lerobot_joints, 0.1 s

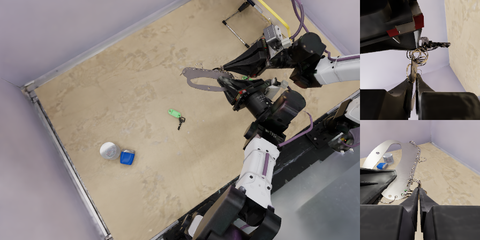R joints 24 90 34 66 -38 6, 342 -39 213, 47 87 11, 88 -48 -1, 2. L joints -67 99 60 16 -62 85, 311 1 220, 98 -5 -21, -19 28 -94, 5. Camera 159 252 809, 20 -14 -97, -55 -83 0
{"right_j1.pos": 23.6, "right_j2.pos": 90.4, "right_j3.pos": 34.3, "right_j4.pos": 65.7, "right_j5.pos": -38.2, "right_j6.pos": 6.1, "right_grip.pos": 2, "left_j1.pos": -67.2, "left_j2.pos": 99.3, "left_j3.pos": 59.6, "left_j4.pos": 15.7, "left_j5.pos": -62.0, "left_j6.pos": 85.1, "left_grip.pos": 5}

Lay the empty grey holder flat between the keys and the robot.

{"right_j1.pos": 24.1, "right_j2.pos": 90.0, "right_j3.pos": 33.9, "right_j4.pos": 66.5, "right_j5.pos": -37.5, "right_j6.pos": 6.6, "right_grip.pos": 0, "left_j1.pos": -67.5, "left_j2.pos": 100.4, "left_j3.pos": 61.5, "left_j4.pos": 14.8, "left_j5.pos": -65.7, "left_j6.pos": 81.4, "left_grip.pos": 0}
